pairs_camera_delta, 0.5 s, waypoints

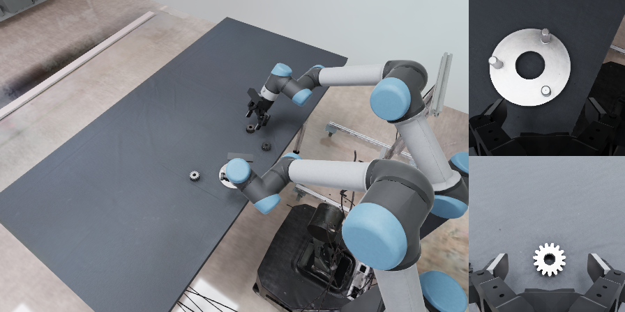R 85 -160 1396, -40 68 61, -41 -73 55, 85. L 23 95 1174, 5 18 98, 100 8 -6, 85. Camera 1081, 0 -60 -80

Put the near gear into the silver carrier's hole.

R: position x=-1 y=+2 z=+2 rotation rx=+0.1 ry=-0.1 rz=-0.1 | L: position x=+90 y=-123 z=+120 rotation rx=-2.7 ry=-17.1 rz=-22.3 grip=+1
